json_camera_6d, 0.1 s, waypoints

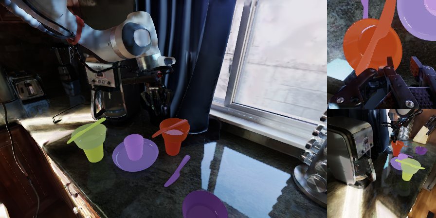R -9 12 635, 21 91 35, -85 0 52, 32. Camera 487, 0 -88 -47
{"arm": {"position": [-0.009, 0.012, 0.635], "rotation": [-0.474, 0.409, -0.780, -0.855, -0.001, 0.519], "gripper": 0.032}}

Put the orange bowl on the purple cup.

{"arm": {"position": [-0.010, 0.014, 0.635], "rotation": [-0.470, 0.408, -0.783, -0.857, 0.000, 0.515], "gripper": 0.032}}
